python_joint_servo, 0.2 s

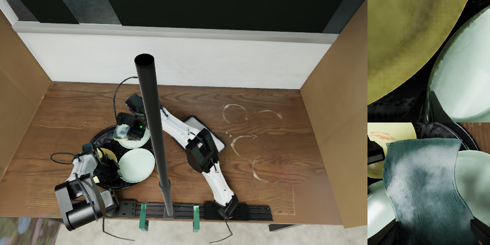R joints 49 125 117 -56 -17 -28, 306 185 161, 4 51 -86, 99 -13 -3, 58. L joints 25 68 27 -53 24 -13, 147 244 34, 11 -39 -91, 62 -70 37, 3. Camera -168 -39 987, 55 -1 -84, 2 -100 3
right.servo_j([0.858, 2.183, 2.041, -0.969, -0.303, -0.489])
right.gripper.move(0.058)
left.servo_j([0.438, 1.190, 0.468, -0.920, 0.415, -0.228])
left.gripper.move(0.003)

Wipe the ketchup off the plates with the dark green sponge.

right.servo_j([0.858, 2.190, 2.079, -0.985, -0.299, -0.487])
right.gripper.move(0.018)
left.servo_j([0.425, 1.212, 0.447, -0.878, 0.441, -0.222])
left.gripper.move(0.000)
